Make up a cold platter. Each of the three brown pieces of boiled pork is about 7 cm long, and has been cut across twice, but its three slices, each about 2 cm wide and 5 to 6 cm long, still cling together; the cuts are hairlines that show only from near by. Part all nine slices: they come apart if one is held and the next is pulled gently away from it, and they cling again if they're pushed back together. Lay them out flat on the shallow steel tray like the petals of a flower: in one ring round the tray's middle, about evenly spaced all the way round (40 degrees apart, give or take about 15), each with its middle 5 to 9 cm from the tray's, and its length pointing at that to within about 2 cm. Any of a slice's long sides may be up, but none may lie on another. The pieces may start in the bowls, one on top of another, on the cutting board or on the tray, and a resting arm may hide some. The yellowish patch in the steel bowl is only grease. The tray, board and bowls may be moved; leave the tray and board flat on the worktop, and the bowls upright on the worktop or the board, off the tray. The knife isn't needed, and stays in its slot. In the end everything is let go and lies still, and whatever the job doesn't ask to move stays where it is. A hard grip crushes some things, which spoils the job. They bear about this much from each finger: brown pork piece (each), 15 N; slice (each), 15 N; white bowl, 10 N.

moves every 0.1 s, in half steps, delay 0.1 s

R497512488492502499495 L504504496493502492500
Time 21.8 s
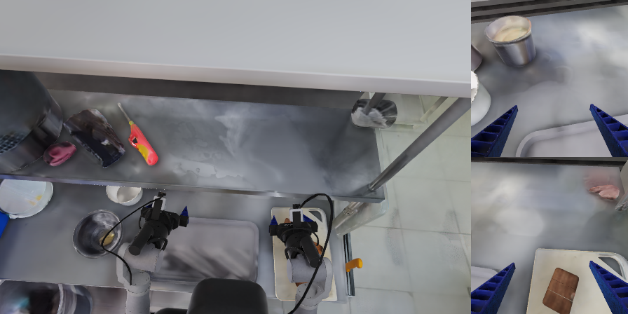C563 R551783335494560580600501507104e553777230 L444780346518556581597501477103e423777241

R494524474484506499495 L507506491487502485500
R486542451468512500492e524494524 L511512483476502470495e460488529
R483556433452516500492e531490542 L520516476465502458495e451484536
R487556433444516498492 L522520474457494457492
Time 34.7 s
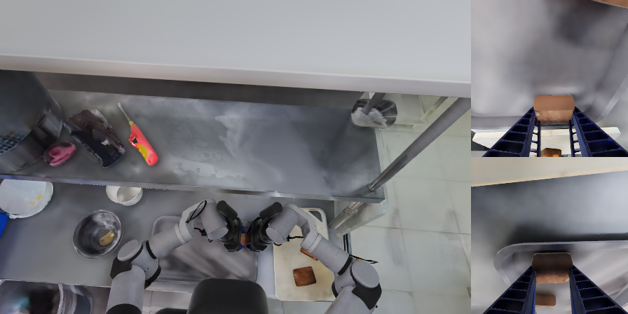C563 R514809317471596502491499400043e586737270 L510808318534594496511500599049e427751289

L502502498500500500492
L500500498500500500493
hold
hold
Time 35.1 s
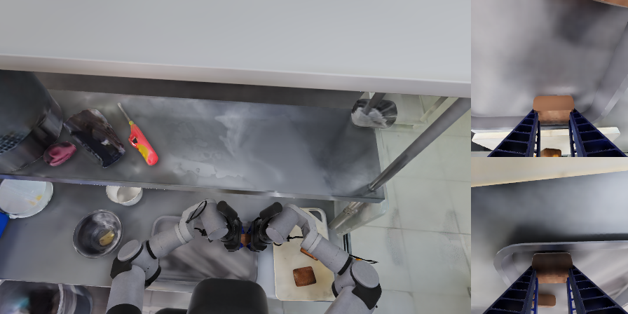C563 R514809317471596502491499400043e586737270 L510808318533594497511500599042e427751289

hold
L498500498
L496500500500500500507
L490496501
L484492501
R500494502 L480478503
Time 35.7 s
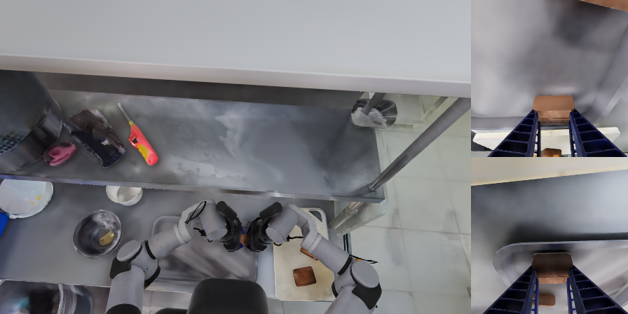C563 R514809317471596502492499400043e586737270 L509808317533594496511500599042e426751288

R500486500 L480464505500496500500
R489470493 L453462516500484500500
R477458486 L427466519502478500500
R441462464502496500500 L395482524502470500500
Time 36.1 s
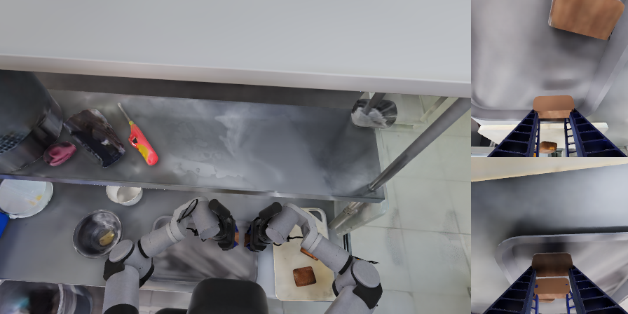C563 R513805316471596502491499400043e586737271 L502802319534594498504501600042e420750288

R414474446502492500500 L384490525500464500500
R392488428500488502500 L376500525500462500500
R390496426500492500500 L382502525502464500500
R386500422498490500500e418544524 L405516519502470500500
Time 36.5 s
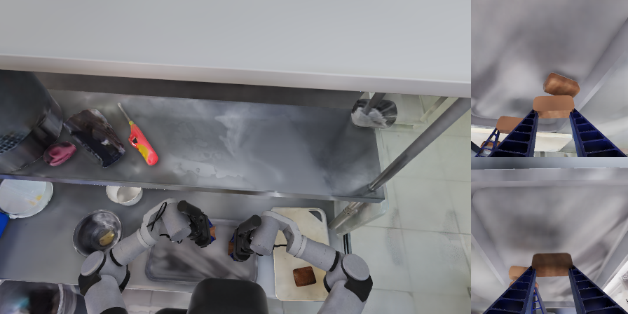C563 R495801306471596502493500400043e579739276 L478801323533594507479500598042e402750280

R386502422500490500500e407546521 L429524515500478500500e463514455
R407514435500494500500 L461530509500488500500e486518469
R426524447500492500500 L482530507
R462532471 L496520502
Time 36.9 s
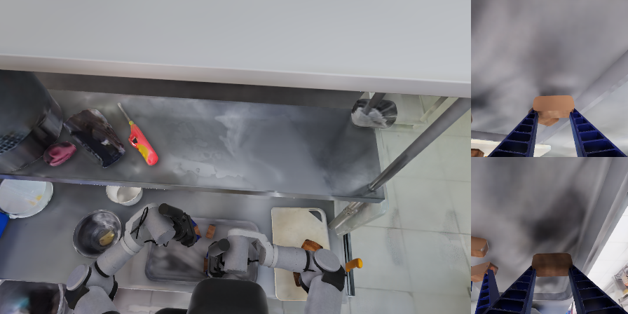C563 R474802292471596500499500400043e564746279 L466806326532594511466500594042e395752273

R485536487 L496514500
R500530496 L498504502500500500515
R500518494 L500500502500500500515
R500506496498500500514 L500498504500500500509
